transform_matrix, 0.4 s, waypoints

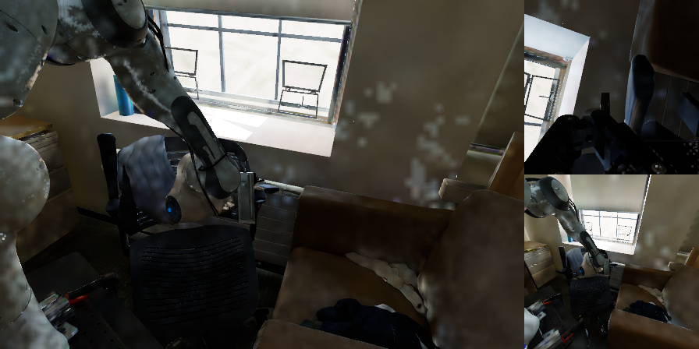R 698 85 295, 97 -6 -23, -24 -33 -91, 66. Camera 17 -418 807, 71 53 -47, 62 -78 7
matrix: 0.023 -0.239 0.971 0.698 -0.943 -0.328 -0.058 0.085 0.333 -0.914 -0.233 0.295; gripper: 0.066

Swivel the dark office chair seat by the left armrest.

matrix: 0.022 -0.236 0.971 0.752 -0.942 -0.331 -0.060 0.083 0.335 -0.914 -0.230 0.281; gripper: 0.062
